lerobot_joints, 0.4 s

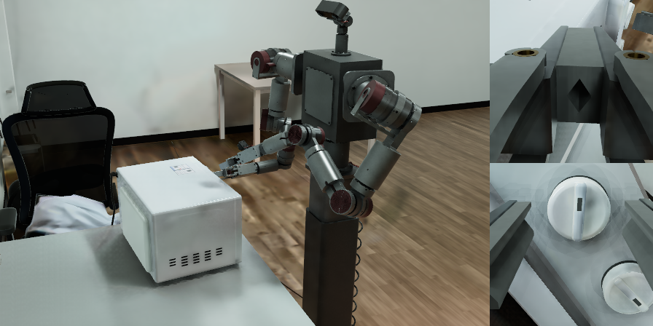R joints 92 -85 -139 -82 -92 58 136, 385 -218 177, 99 11 -1, 9 -86 -51, 49. L joints 59 92 -40 -112 -10 68 -19, 375 -15 297, 43 -76 -50, -87 -49 0, 0. Camera 941 1739 977, -32 -88 -34, -94 34 0
{"right_j1.pos": 92.0, "right_j2.pos": -85.4, "right_j3.pos": -139.0, "right_j4.pos": -82.2, "right_j5.pos": -91.6, "right_j6.pos": 58.5, "right_j7.pos": 136.5, "right_grip.pos": 60, "left_j1.pos": 59.0, "left_j2.pos": 91.7, "left_j3.pos": -40.3, "left_j4.pos": -111.6, "left_j5.pos": -10.2, "left_j6.pos": 68.3, "left_j7.pos": -18.7, "left_grip.pos": 0}

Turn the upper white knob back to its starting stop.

{"right_j1.pos": 93.3, "right_j2.pos": -85.5, "right_j3.pos": -137.7, "right_j4.pos": -82.1, "right_j5.pos": -90.3, "right_j6.pos": 57.0, "right_j7.pos": 135.3, "right_grip.pos": 60, "left_j1.pos": 59.0, "left_j2.pos": 91.7, "left_j3.pos": -40.3, "left_j4.pos": -111.6, "left_j5.pos": -10.2, "left_j6.pos": 68.3, "left_j7.pos": -18.7, "left_grip.pos": 0}
